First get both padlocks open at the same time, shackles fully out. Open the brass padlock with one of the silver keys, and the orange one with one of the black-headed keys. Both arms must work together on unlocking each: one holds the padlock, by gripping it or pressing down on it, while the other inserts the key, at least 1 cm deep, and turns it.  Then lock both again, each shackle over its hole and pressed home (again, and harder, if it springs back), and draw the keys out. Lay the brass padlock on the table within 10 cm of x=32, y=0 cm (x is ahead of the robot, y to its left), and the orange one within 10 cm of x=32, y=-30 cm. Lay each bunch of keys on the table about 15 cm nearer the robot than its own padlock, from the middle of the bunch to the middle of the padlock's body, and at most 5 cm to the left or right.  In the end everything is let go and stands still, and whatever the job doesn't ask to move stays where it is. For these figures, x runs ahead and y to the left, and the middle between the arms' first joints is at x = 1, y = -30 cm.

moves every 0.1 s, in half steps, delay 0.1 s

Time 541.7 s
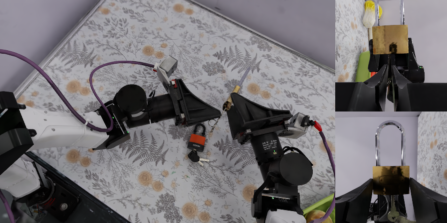C570 R532642311479500598501600500057 L523643303597501524503400493007

hold
hold
hold
hold
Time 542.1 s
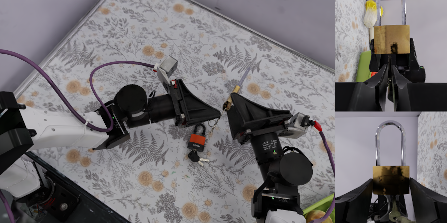C570 R532642311479500598501600500057 L523644303597502524504400493007

hold
hold
L503500501
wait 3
L503496501
hold
hold
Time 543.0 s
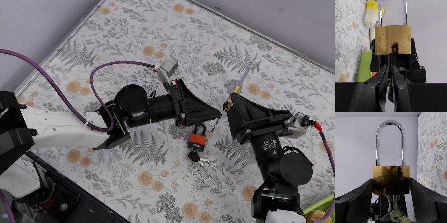C570 R532642311479500598501600500057 L524644303597502524504400493007

hold
hold
L499500498
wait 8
L500500500
L502500503
L503500505
L504500507
L505500508
L506498510
L505496511
